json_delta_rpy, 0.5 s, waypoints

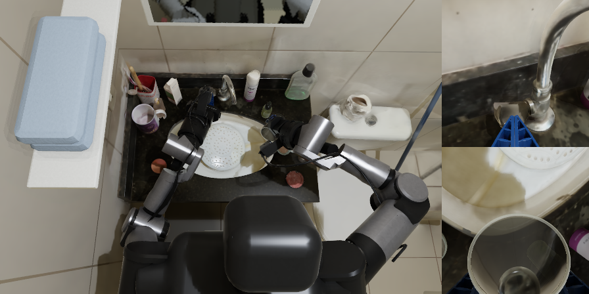R 469 -148 65, 44 22 -87, 59 66 47, 59. L 584 80 84, 90 -28 -35, -29 -96 0, 0. Camera 62 58 1097, 31 -1 -95, 0 -100 2

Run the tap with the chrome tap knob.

{"right": {"position": {"x": -6.4, "y": 46.2, "z": -0.8}, "rotation": {"roll": 12.5, "pitch": 3.0, "yaw": -12.7}, "grip": 0.19}, "left": {"position": {"x": -0.1, "y": -0.2, "z": 0.0}, "rotation": {"roll": 0.1, "pitch": 0.0, "yaw": 0.0}}}
